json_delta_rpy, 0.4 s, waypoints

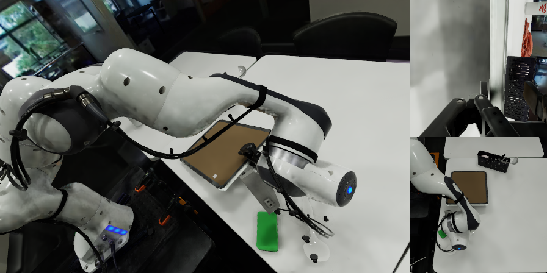R 459 -249 98, 9 90 -42, 6 42 91, 48. Camera 218 -623 642, 29 71 -64, 65 -64 -41

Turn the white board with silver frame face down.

{"arm": {"position": {"x": -3.1, "y": -20.4, "z": -60.2}, "rotation": {"roll": -10.5, "pitch": 0.3, "yaw": 2.4}, "grip": 0.54}}
